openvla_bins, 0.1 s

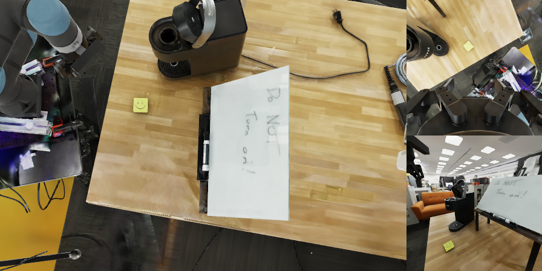R -323 -203 1146, 0 17 99, -65 75 -13, 85. Camera 1479, 0 -16 -99

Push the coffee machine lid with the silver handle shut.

135 136 144 130 127 135 255
